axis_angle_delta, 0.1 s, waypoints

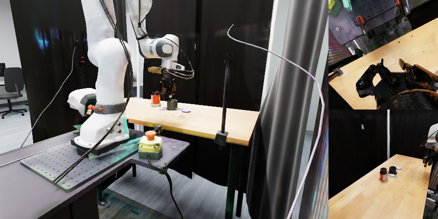R 372 -27 137, -8 6 -100, 39 92 2, 55. Camera -517 -625 339, 80 55 -24, 57 -82 0

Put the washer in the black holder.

position: -7.4 -7.0 -0.4; rotation: -0.23 -0.17 -0.96 9.4; gripper: 4.6
